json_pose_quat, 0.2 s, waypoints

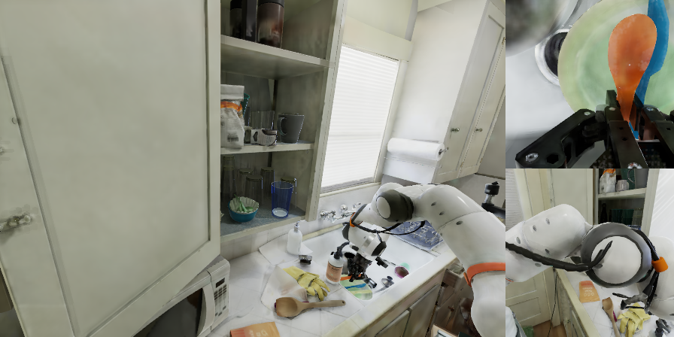R 403 -479 114, 24 12 -96, -80 58 -13, 15. Camera 225 563 943, 64 -72 -26, -74 -67 5
{"arm": {"position": [0.403, -0.479, 0.114], "rotation": [0.137, -0.457, 0.879, -0.003], "gripper": 0.015}}

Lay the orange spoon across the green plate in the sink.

{"arm": {"position": [0.415, -0.491, 0.099], "rotation": [0.149, -0.465, 0.873, -0.004], "gripper": 0.000}}
